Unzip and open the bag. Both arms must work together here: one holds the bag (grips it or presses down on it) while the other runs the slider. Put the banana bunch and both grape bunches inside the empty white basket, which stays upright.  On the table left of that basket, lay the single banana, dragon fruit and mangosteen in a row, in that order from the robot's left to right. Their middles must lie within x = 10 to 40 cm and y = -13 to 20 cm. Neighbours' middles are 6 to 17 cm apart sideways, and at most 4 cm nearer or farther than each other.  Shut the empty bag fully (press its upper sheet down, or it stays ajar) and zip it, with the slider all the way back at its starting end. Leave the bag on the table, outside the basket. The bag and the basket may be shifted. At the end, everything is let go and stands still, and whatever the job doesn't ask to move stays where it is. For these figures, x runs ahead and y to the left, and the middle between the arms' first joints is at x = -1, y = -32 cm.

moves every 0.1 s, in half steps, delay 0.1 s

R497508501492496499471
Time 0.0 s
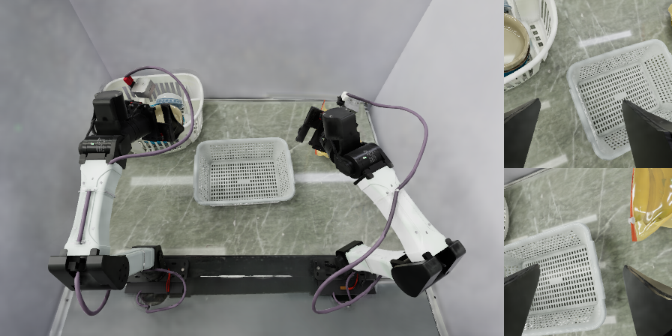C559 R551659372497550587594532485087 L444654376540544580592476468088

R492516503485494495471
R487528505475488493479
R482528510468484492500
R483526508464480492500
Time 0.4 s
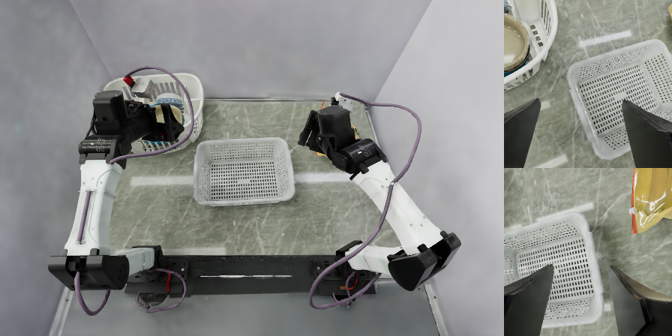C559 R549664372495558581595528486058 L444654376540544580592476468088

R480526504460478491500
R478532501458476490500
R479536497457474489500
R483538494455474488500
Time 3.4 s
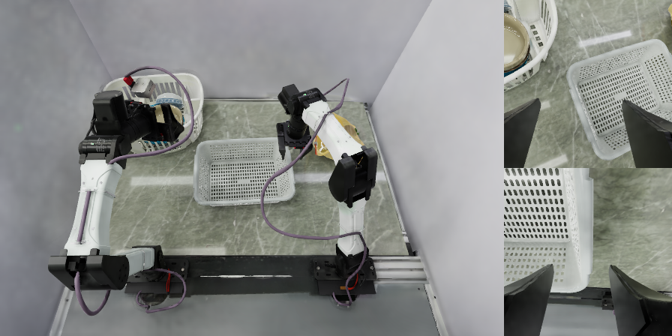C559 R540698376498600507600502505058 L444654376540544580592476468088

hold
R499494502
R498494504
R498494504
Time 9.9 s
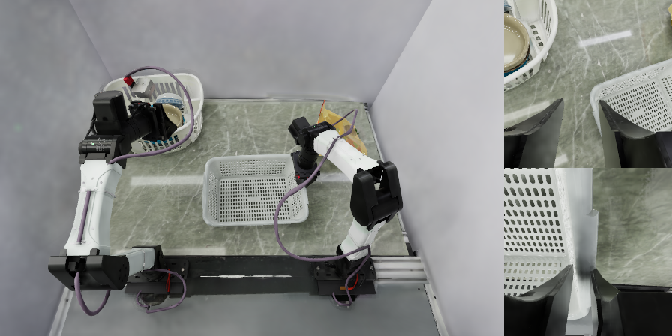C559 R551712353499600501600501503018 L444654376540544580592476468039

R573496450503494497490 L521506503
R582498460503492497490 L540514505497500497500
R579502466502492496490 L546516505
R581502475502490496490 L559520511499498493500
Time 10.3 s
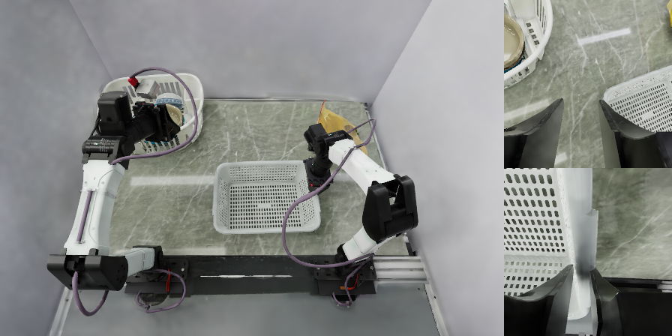C559 R560711348498600501600502502018 L447655376541546579591475467039

R580504483500488496490 L566518519501496494500
R584506485500488496490 L574520520501496492500
R588504485500490496490 L579518525500494491500
R586504484500490496490 L575520528500492489500
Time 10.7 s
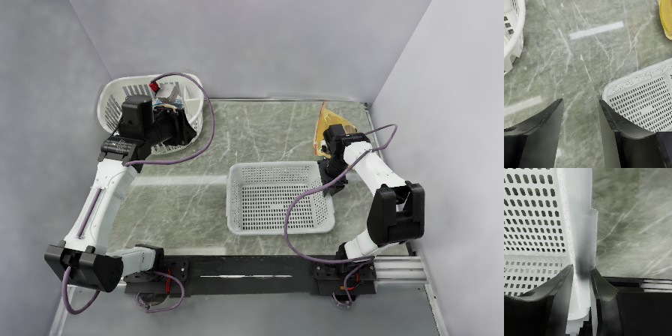C559 R573711348498600501600502502018 L460660376545548575589472465039

R585504486500488496490 L579520529500492489500
R585504486500488496490 L582520528501492487500
R585504488500488496490 L583518529503490488500
R585504488500488496490 L584516527503490488500
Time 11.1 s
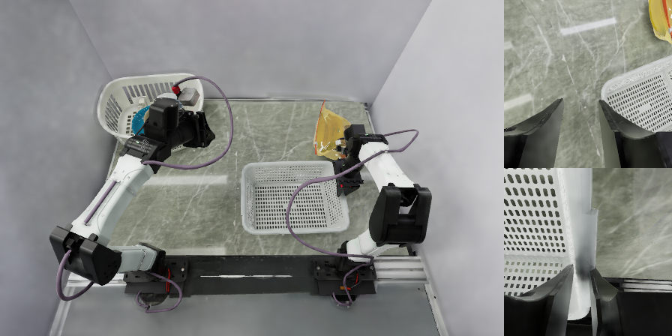C559 R584711348497600502600502502018 L472665377547549573588468465039

R584504490498488495490 L584516527503490488500
R582504493498486495490 L584516527501492487500
R582504498498486495490 L583516529502492486500
R585502501500488496490 L586514528502492486500
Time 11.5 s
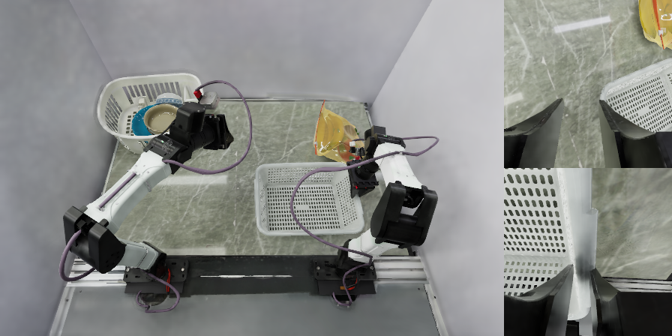C559 R596711347497600502600503502018 L486671378548550572587465466039

R587500502501488494490 L589508527505492485500
R587500502501488494490 L591502528505492485500
R582498502501488494490 L592494529507492484500
R580500503501488494490 L595486532508492482500
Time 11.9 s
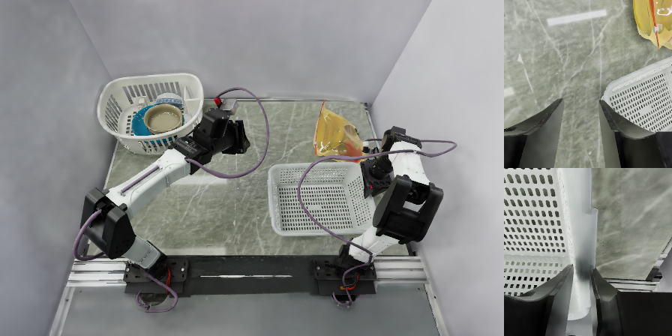C559 R609712348497600502600503503018 L500681379548553569587462469039

R578500502499490493490 L597478533509494480500
R556500501498490495490 L597476533509494480500
R535498500498490495490 L597478533509494480500
R517498497498492495490 L598480531507494479500
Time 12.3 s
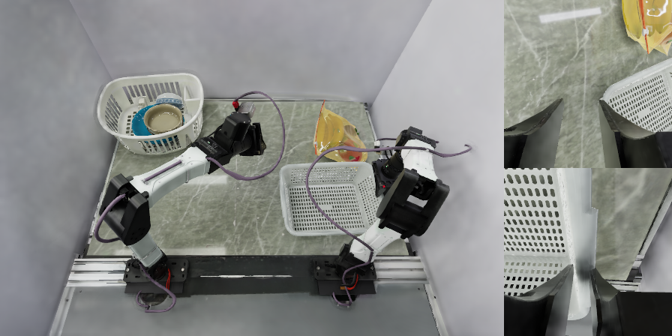C559 R617712349497600502600503504017 L514685382550553569586458469039

R512498497501492494490 L599484529506494481500
R512498497501494494490 L600484527506494481500
R512498497501494494490 L600484527506494481500
R511498496500494496490 L599488529506494481500
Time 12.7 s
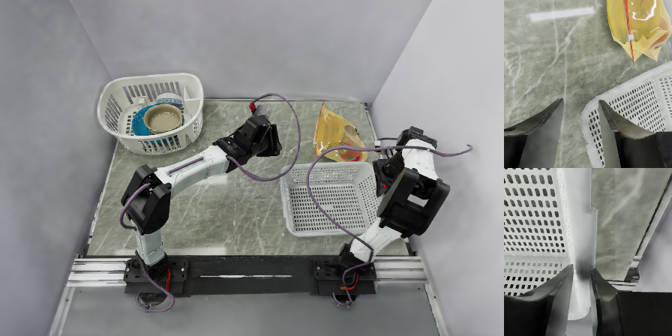C559 R617712349497600502600503505017 L526689383552552568584455470039

R511498496500494496490 L596492530505494480500
R508498497500496496490 L595496532505494480500
R505498498 L590504534506494483500
R503498497 L585504534507494485500
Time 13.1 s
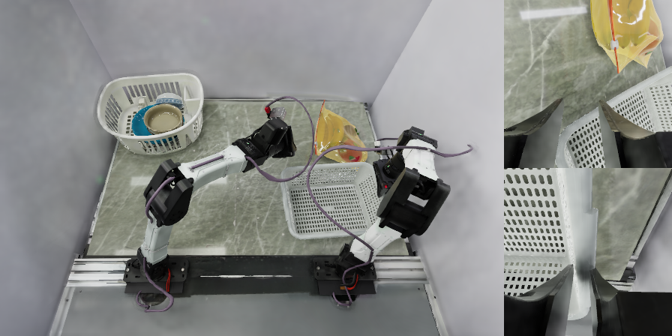C559 R618712348497600502600503508018 L540695386554551567582451471039

R503498497 L576502532508496488500
R503498497 L564494529509496489500
L551488528509496489500
L544482524509496489500
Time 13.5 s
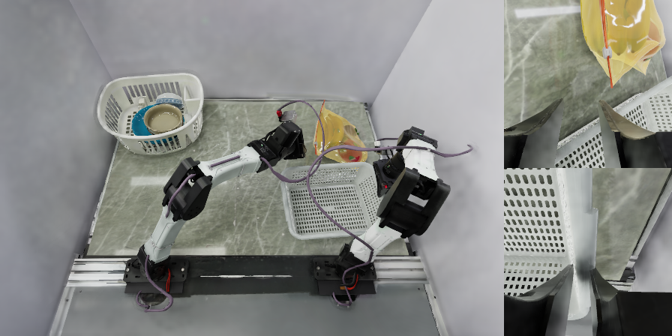C559 R618712348497600502600502508018 L550703389554552566582450472039

L539480524509496489500
L535478520509496489500
L532478517509496491500
R497504501 L530478516509496491500
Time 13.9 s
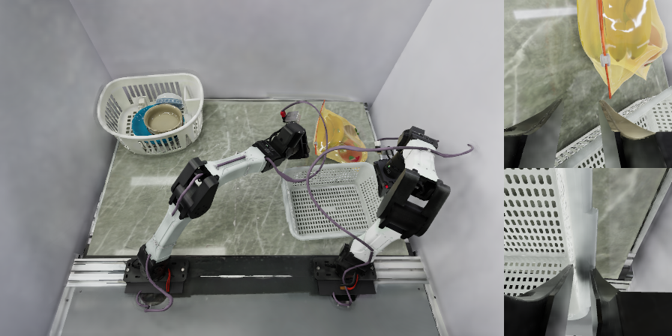C559 R619711348499600502600501508018 L553705391554551567582450472039

R497504501 L532476517509496491500
L530478516509496491500
L528478515509496491500
L523476513508496493500
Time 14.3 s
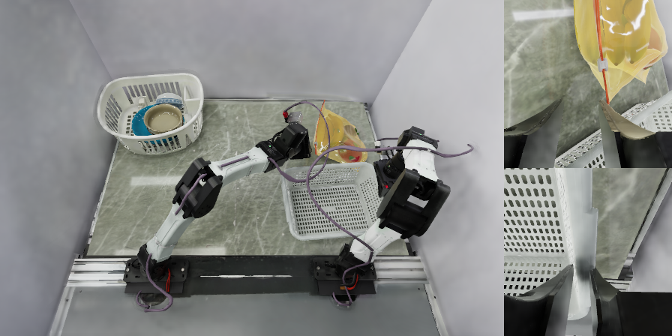C559 R619711348499600502600501508018 L555707392554551567582450472039

L520470509509496491500
L517466510509498491500
L516466509509498491500
L516466509509498491500
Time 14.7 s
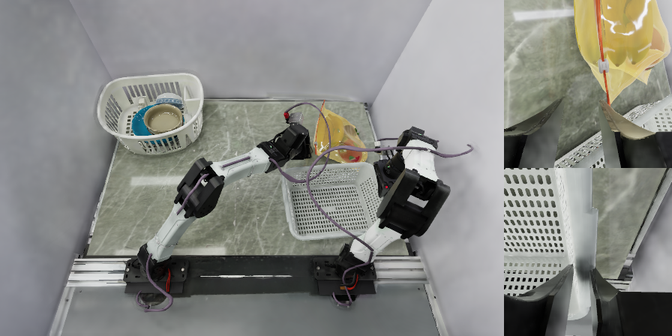C559 R619712348499600502600501508018 L556707392554551567582450472039

L516466509509498491500
L514468508506498492500
L513474506505498494500
L507488503
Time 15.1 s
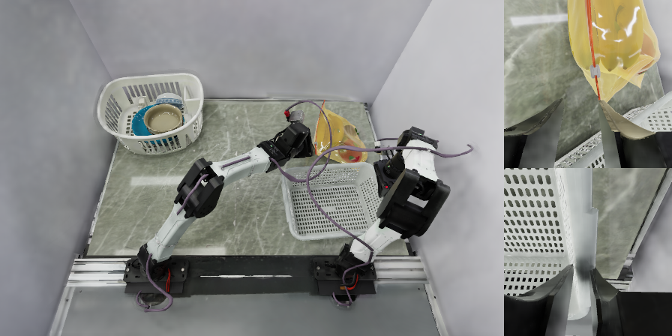C559 R619712348499600502600501508018 L557703394555546569580448471039

hold
L498512499
L496512498
L496508498
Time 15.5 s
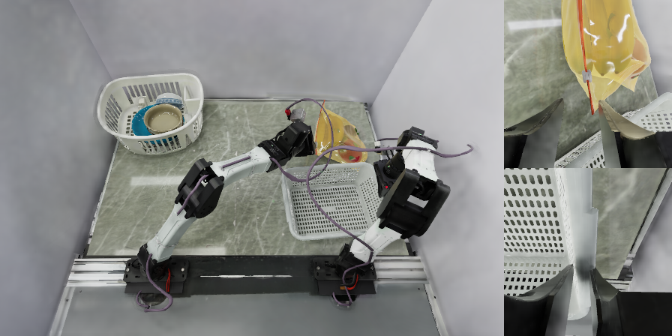C559 R619712348499600502600501508018 L558702394555545570580447471039

L496504498
L496504498
L496504498
L496504498
L496504498
L498504499
R500480500500502500527 L509504509
R500460500500502500527 L520502520499498502500
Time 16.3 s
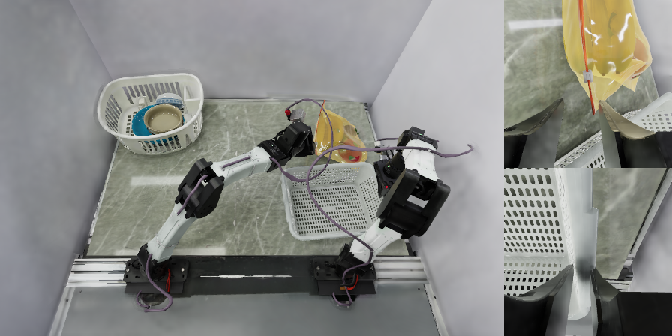C559 R619712348499600502600501508019 L558702394555545570580447471039

R498430504500500500524 L525504527
R493402510 L523508528
R489410506 L511512518
R477416507502500505500 L507512519
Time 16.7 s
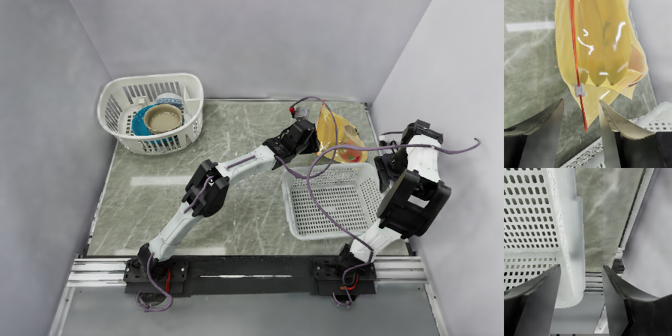C559 R622701351505600505600495507044 L563703398555545570580447471039

R469430510504500506500 L505510518
R467432516506500505500 L504506520
R472440518506500505500 L502506516
R474450514506500505500 L497504512
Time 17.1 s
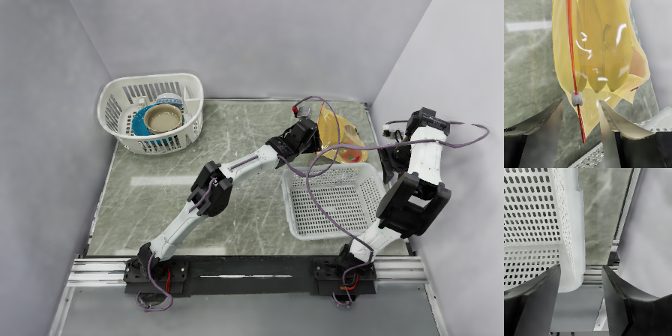C559 R620693354506599509600493507044 L565705399555545570580447471039

R475458513505500504500 L496502509
R475466513504500506500 L495498506
R477470512504498506500 L497496507
R482472511504498506500 L497496507
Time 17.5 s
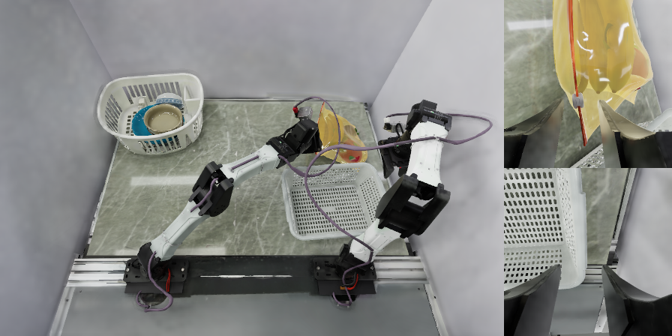C559 R619689356507599511599492507044 L565706399555546570580448471039

R482476511502498505500 L495496506
R479476512502498505500 L495496506
R479480512502498505500 L496500505
R483486508501500507500 L496500505
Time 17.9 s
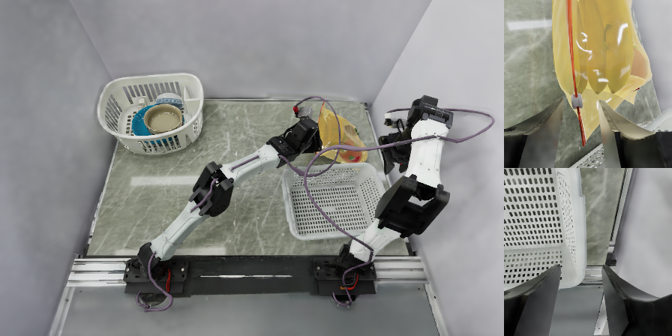C559 R619685358509599514599490507044 L565705399555546570580448472039

R485492504499500508500 L498498505
R486494502499500508500 L498500504
R486494502499500508500
R488494503499498508500
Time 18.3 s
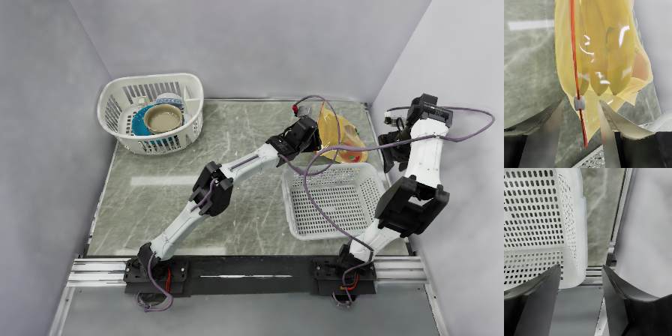C559 R618685358509599515599490506044 L564705400554546570581448472039

R488494503499498508500
R488496503499498506500
R488502501498498505500
R488504501498498505500
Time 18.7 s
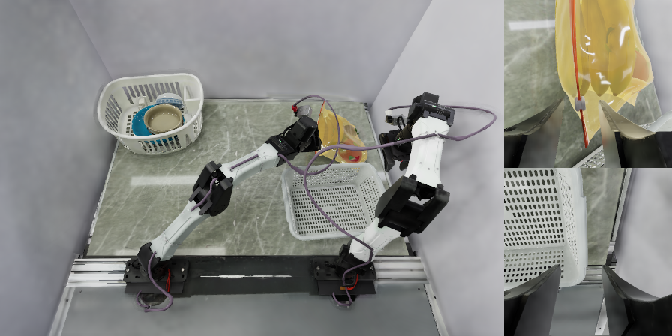C559 R618684358508599514599491506044 L564705400554546570581448472039

R492504503
R497500503
hold
hold
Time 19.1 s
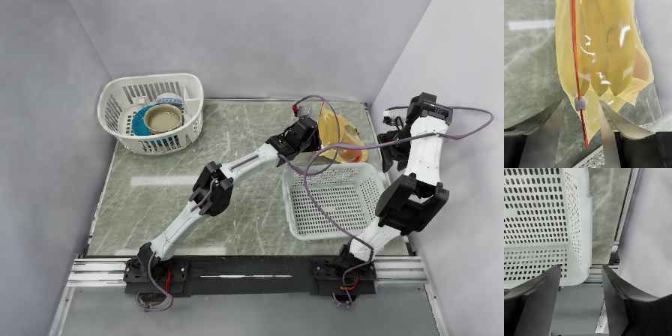C559 R617684358506599513599493507044 L564705400554546570581448472039

hold
hold
L501500498500498500462
L501500498500498500462
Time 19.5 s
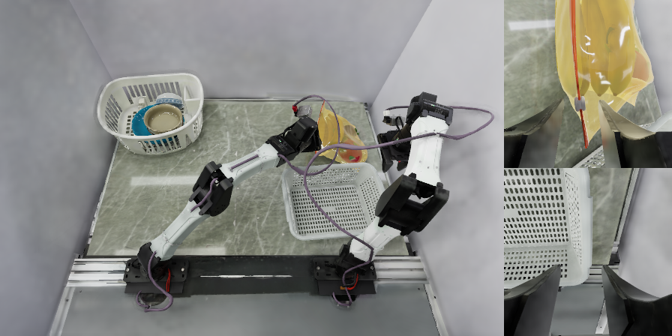C559 R617684358506599513599493507044 L564705400554546570581448472026

L501500498500498500475
L499498502501498498492
L499498502501498498492
L499498502501498498492
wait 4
R477496516505494502492 L474494495501492498492
R454492530511486505492 L449490488501486498492
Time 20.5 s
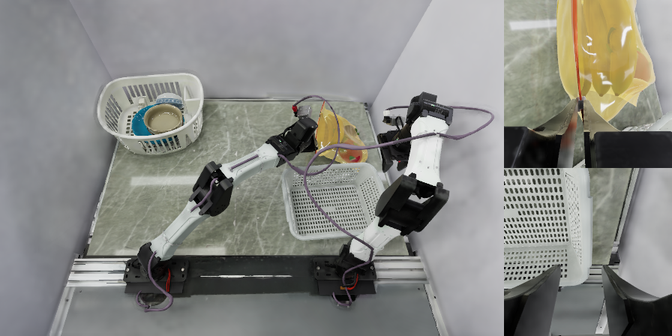C559 R617684358506599513599493507042 L564706401553546571581448473009

R431486546516480509484 L429486481500484500492
R418482555521476512484 L421478480500482504492
R418478560526476512484 L419476485502480505492
R443484544522484510484 L436476495502484505492
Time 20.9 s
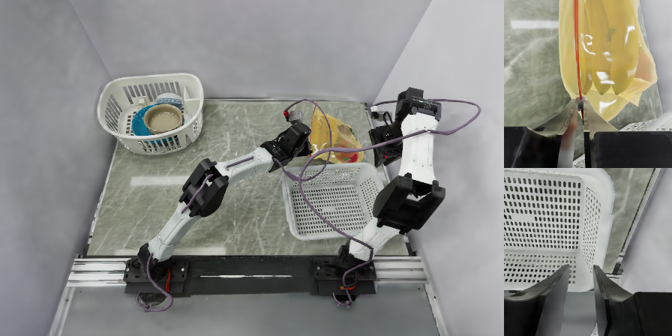C559 R607683364500598517598496518023 L557707397551546573581445478009

R442482546522484510486 L433476498504480506492
R438478549524484511489 L426476499504476506492
R423474558526480512492 L409476496504472506492
R433476551524482511500 L419474500504474506492
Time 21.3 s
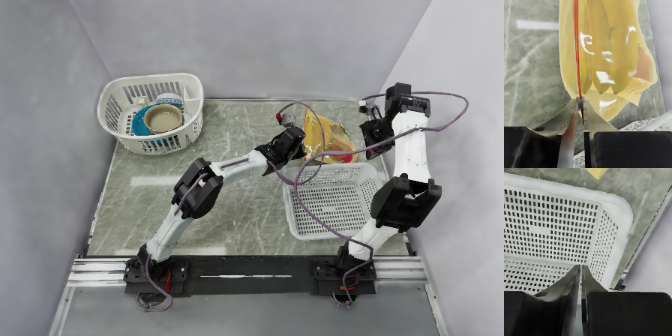C559 R597682370493597525596500528000 L550706394545547576582445485009

R435478552524482511500 L418474502504474506492
R434480554524482511500 L417476504505474504492
R424480562526478512500 L407476502505470504492
R433482555521480512500 L416476506505474504492
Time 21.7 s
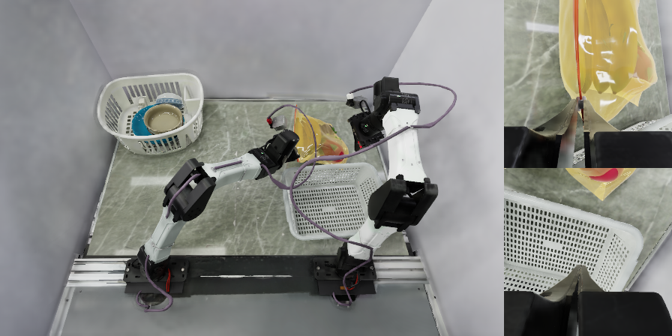C559 R587679376486594532593501537000 L542706391539547579583446491009

R434486558521482512500 L413474507506472507492
R433490560520482514500 L411476508505472504492
R419492567522478514500 L402476504505468504492
R430492558518480513500 L412476506505472504492
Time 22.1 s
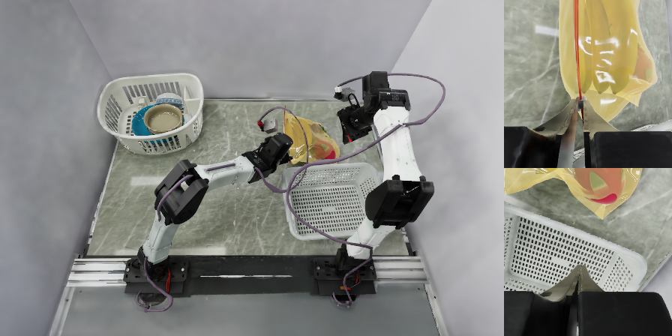C559 R577677382479590538589501546000 L534706390533547582584446498009

R428492557520480514500 L410476505506470505492
R427494555522478514500 L409476503505470504492
R412494559524474515500 L403476496505468504492
R425496549520478514500 L414476501505472504492
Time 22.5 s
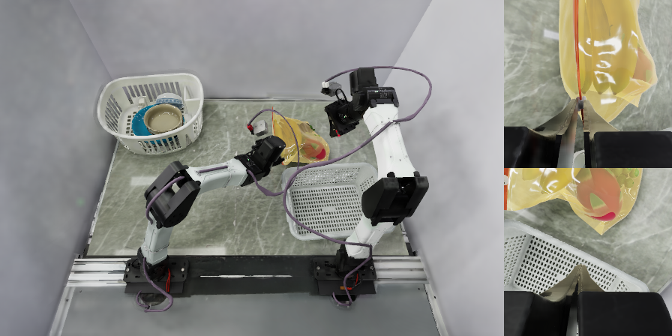C559 R568676387472586541584502554000 L527706388526547584585447504009

R422502546518480513500 L414476496505470504492
R420504545517480510500 L415476490505470502492
R405506545519478511500 L407476482505468502492
R421510539513480510500 L421476486505472504492
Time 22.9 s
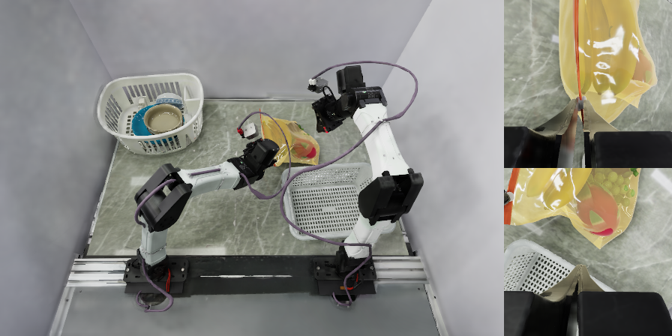C559 R555676392463582544577501564000 L517706386517547586584447512009

R422514533509484509500 L425476481505472504492
R421518530506486507500 L428478474505474502492
R408518529506486505500 L423478461505472502492
R420510525508488506500 L433476468505476504492
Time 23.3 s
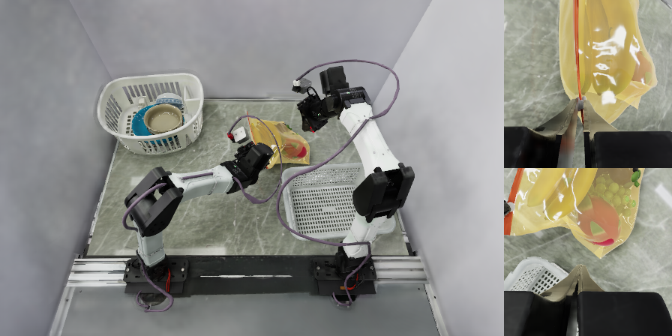C559 R544679394457580541571502570000 L508705382509547588583447520009

R422512522509490504500 L440478464505474504492
R426514519509492504500 L444480459505474502492
R415520518507490503500 L437482450505472502492
R428520518506492501500 L442480458505476502492
